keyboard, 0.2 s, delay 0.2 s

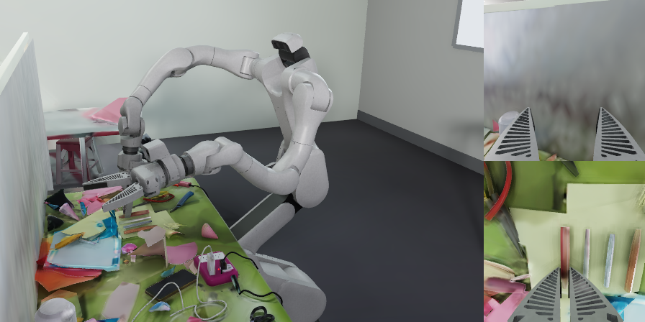R -431 796 1608, -12 99 -7, 44 0 -90, 14. L -364 492 1087, -80 11 -59, -60 -8 80, 119. Base. Camera 821, 0 34 94, 100 0 0

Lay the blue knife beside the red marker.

R> d4 r25 w4 q1 z18
